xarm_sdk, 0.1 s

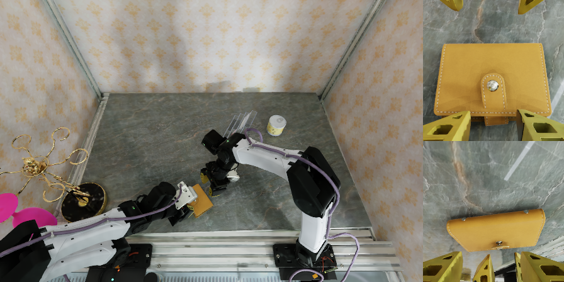R 216 20 57, -24 39 -89, -89 -45 5, 43. L 163 89 30, 38 -57 -73, -83 -56 1, 32. Camera -100 21 829, 56 -2 -83, 0 -100 2
right.set_servo_cartesian([215.6, 20.5, 57.1, 176.9, 27.2, -64.8])
right.set_gripper_position(395)
left.set_servo_cartesian([163.4, 89.0, 30.5, 179.1, -43.0, -55.1])
left.set_gripper_position(294)

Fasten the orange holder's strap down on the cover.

right.set_servo_cartesian([236.2, -7.8, 111.4, 180.2, 29.5, -62.3])
right.set_gripper_position(406)
left.set_servo_cartesian([175.7, 78.1, 52.4, 180.4, -46.2, -55.7])
left.set_gripper_position(252)
